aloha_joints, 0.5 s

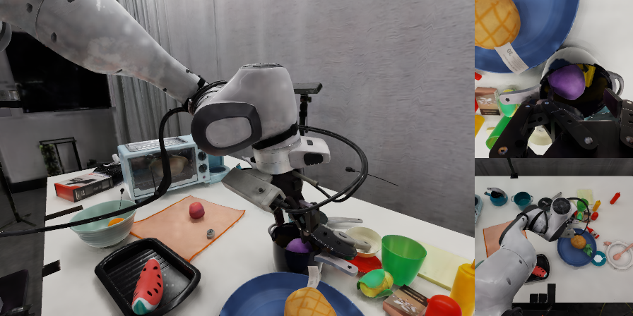R joints 2 37 -22 -97 27 142 -30, 702 -208 105, 23 0 -97, 7 100 1, 70. Camera 352 -493 408, 57 77 -29, 79 -61 -5
[0.039, 0.639, -0.389, -1.692, 0.468, 2.484, -0.524, 0.79]

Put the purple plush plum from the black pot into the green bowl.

[-0.006, 0.751, -0.339, -1.615, 0.510, 2.532, -0.565, 0.79]
